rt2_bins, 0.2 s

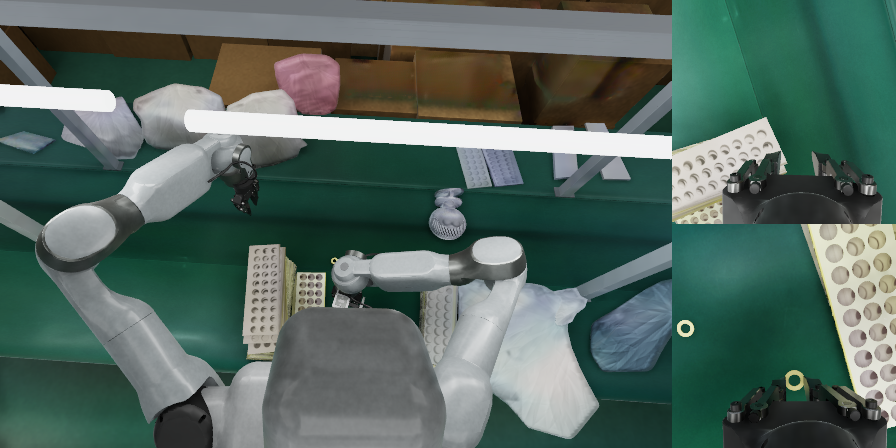R 325 -60 67, 0 -1 -100, 27 96 -1, 22. L 542 226 309, 0 0 -100, 94 -35 0, 37. Camera 28 -21 1280, 43 0 -90, 1 -100 1

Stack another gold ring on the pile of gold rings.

0 167 136 119 126 127 116 211 128 128 128 128 128 128 149
